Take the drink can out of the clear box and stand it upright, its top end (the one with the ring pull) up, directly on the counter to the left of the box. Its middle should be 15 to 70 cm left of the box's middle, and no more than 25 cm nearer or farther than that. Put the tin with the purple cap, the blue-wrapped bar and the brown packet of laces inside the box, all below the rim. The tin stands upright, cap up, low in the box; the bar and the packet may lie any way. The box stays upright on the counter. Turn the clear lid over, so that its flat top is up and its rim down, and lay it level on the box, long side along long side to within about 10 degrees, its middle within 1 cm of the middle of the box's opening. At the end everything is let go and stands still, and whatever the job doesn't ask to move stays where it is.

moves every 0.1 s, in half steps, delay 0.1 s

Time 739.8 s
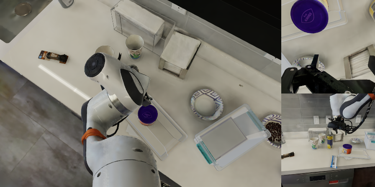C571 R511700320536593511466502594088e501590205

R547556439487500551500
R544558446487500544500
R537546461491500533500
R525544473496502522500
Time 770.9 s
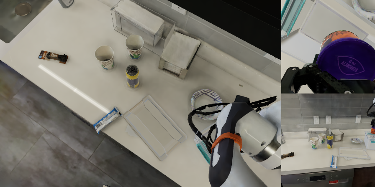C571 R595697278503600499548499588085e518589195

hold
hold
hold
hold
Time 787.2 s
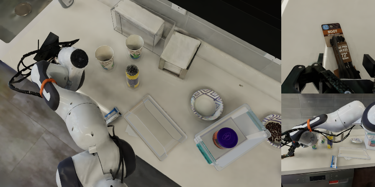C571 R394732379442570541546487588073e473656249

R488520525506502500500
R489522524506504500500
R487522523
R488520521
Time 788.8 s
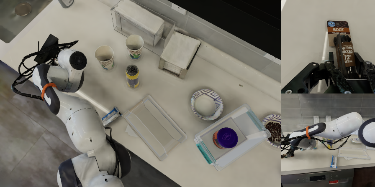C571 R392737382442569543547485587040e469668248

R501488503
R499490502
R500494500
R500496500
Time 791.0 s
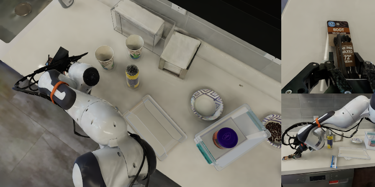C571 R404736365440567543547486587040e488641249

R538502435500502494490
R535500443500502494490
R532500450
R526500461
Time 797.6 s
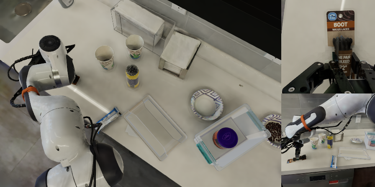C571 R409738356481598509542500591029e465642243

R503500497498500499471
R503500497
R503500497
hold
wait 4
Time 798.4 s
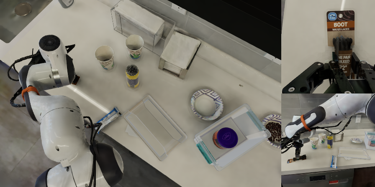C571 R409738355482598508542500591029e465641243

hold
R511468494
R521438491
R544428481
R566426468
R582434454
R567454455
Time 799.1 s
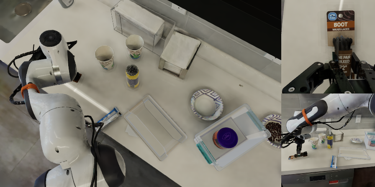C571 R416730355483598508544500590029e468634241

R568460451
R569464449503496503490
R577462446503494503490
R561466453502496505490
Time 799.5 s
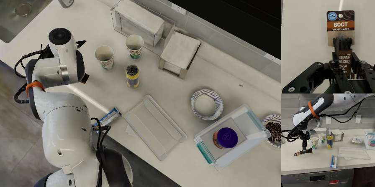C571 R427726351484598507544501590029e472625238

R564462452504496506490
R566460451504496506490
R572458446504496506490
R555464453504496506490
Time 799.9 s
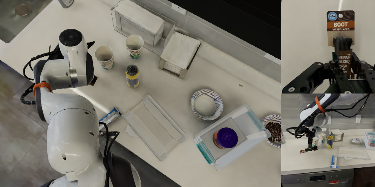C571 R438722347485599507543501590029e477616234

R557462451503496508490
R562460451505496508490
R571458450506496507490
R557464458506496507490
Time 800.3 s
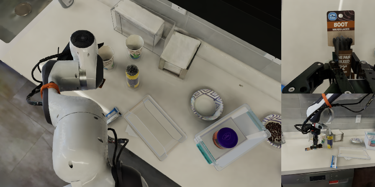C571 R446718344484599506543501590029e481610230

R558462456506496507490
R559462452506496507490
R569460449506496507490
R553466458506496507490
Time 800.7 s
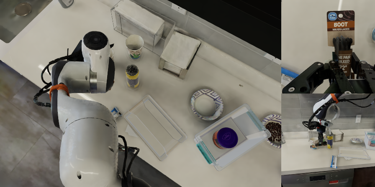C571 R458713339484599506543501590029e485604225

R557464458506496507490
R560464455506496507490
R568462451506496507490
R553466456504496506490
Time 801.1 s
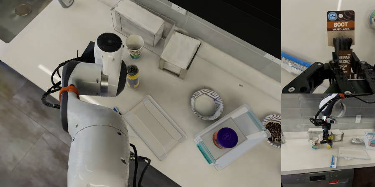C571 R469710335484598507543501590029e489600220

R556466455504494506490
R557466451504492506490
R568466447504492506490
R550470453504492506490
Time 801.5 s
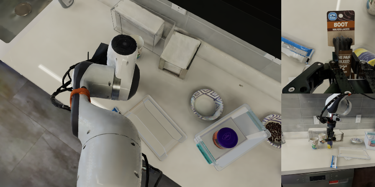C571 R480706332484598507542500591029e493596216

R553470452504492506490
R556470449504490506490
R568470447506488507490
R552474454506490507490
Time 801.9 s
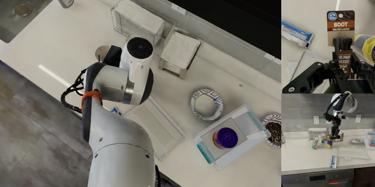C571 R490703327484598507540500592029e496593212

R555476453506488507490
R555478451506486507490
R565478448506484507490
R549480457506486507490
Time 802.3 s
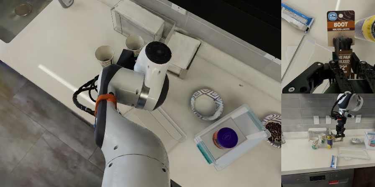C571 R501701323483598507536499593029e499591208

R553480456506484507490
R556482455507482505490
R566482452509480505490
R548486459507484505490
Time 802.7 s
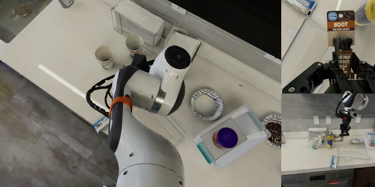C571 R512699319483598507530498595029e502590205

R551486457509482505490
R553488456509478505490
R563490454510476506490
R547490460509480505490
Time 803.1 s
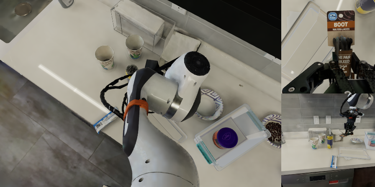C571 R523699314482598507522497597029e504589202

R552490460509480505490
R552492460510476506490
R562494457510474506490
R546494464510478506490
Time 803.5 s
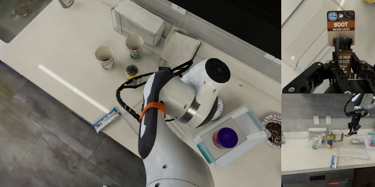C571 R534699309481598507513495599029e506589201

R550496464510478506490
R553496463511474504490
R565498461511472504490
R548498469511478504490
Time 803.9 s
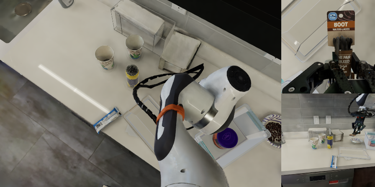C571 R545699304480598507503493600029e508589200

R552498471510476506490
R556500472511474504490
R567500470511472504490
R553500480509478504490
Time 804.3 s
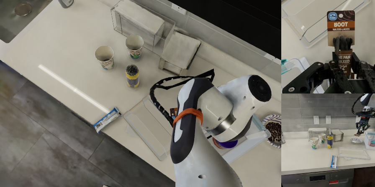C571 R555699299478597508492490599029e511589199

R558502482509476504490
R564502484509474504490
R576504482511470504490
R560504489509478504490
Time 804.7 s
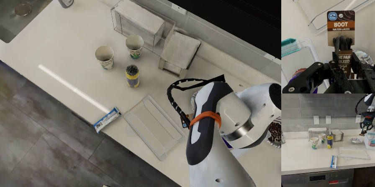C571 R565700294476597507481488597029e513590200

R564504488510478502490
R567504487510474502490
R574504486512472502490
R562502490511478504490
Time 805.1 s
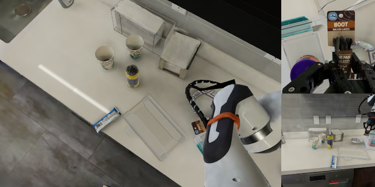C571 R575700290476597507471486595029e516591202

R559502493509480504490
R548502497510480502490
R543502499510482502490
R536502501508484501490
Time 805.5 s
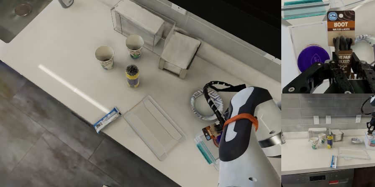C571 R584701286474596507464483592029e520593204

R532502501507486503490
R526500504507488503490
R523500507507490503490
R521500506508490501490
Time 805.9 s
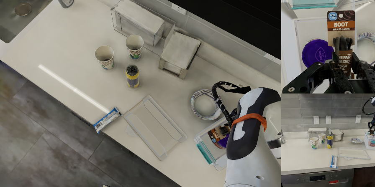C571 R587701285474596507460483590029e521594205

R521500506508490501490
R519500505508490501490
R515498506507492503490
R510498508507494503490
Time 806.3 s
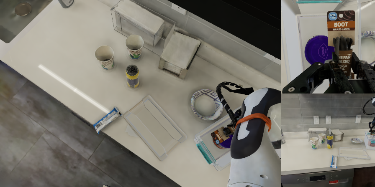C571 R590702284474596506457482589029e523595206

R506498511507496503490
R504498512506496500490
R502498511506496500490
R502498511506496500490
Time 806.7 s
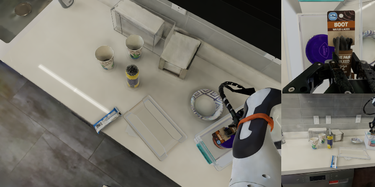C571 R591702284473596507456482588028e523595207

R503498510506498502490
R502500505
R503502503
hold
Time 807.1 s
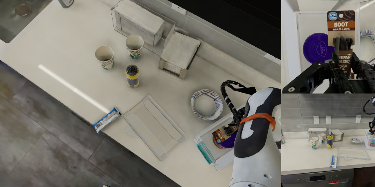C571 R591701285472596509456479587028e523595207

hold
hold
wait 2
R497510501502500484490
R497522501503502469490
